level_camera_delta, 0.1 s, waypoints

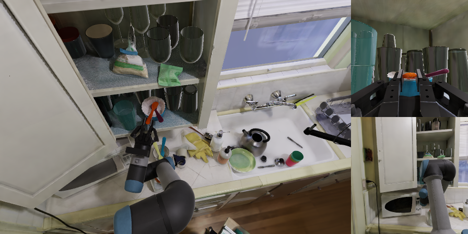R -127 730 478, 18 -32 93, 98 -1 -19, 21. Camera 1152, 0 82 57, 100 0 0

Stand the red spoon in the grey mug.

R510460470488502501479
